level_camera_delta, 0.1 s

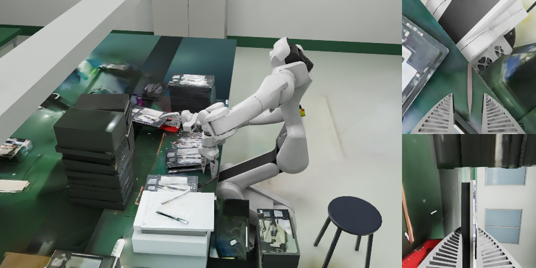R -214 1182 1880, -96 13 26, -12 -99 3, 21. L 41 1240 1472, 0 100 -1, 70 -1 -71, 50. Camera 1294, 0 56 83, 100 0 0

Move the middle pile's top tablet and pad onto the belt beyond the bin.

R461495510500507500479 L502503500500500500501
